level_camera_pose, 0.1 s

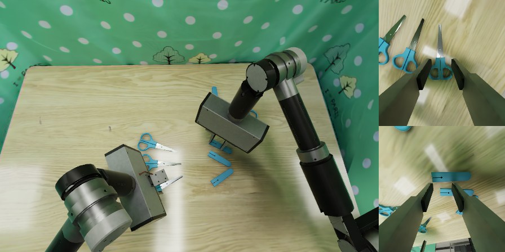R 95 583 195, -10 99 -6, 85 5 -52, 29. L -68 568 71, 22 97 10, 44 0 -90, 30. Camera 621, 3 92 39, 100 -3 0
R524646299490599494585505448029 L483642268522597510544500410030

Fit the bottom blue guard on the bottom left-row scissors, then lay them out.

R527645288487599492572504430029
